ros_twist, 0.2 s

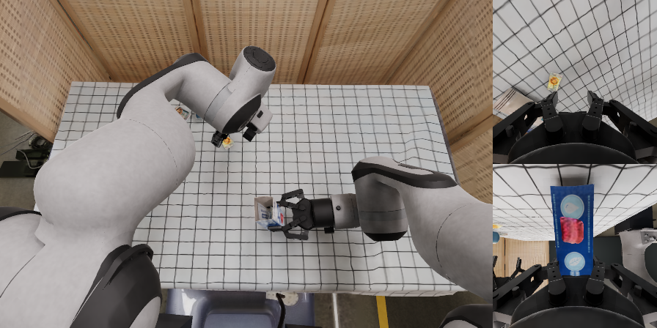R 393 -74 120, -11 96 -27, -99 -11 1, 50. L 622 85 133, -4 28 -96, -88 44 17, 57. Camera 255 -5 857, 36 2 -93, 8 -100 1

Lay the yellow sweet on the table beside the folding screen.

right_twist: {linear: {x: 0.000, y: 0.001, z: -0.007}, angular: {x: 0.24, y: 0.02, z: -0.02}}
right_gripper: {position: 0.010}
left_twist: {linear: {x: 0.062, y: 0.018, z: -0.080}, angular: {x: -0.23, y: 0.01, z: -0.32}}
left_gripper: {position: 0.056}
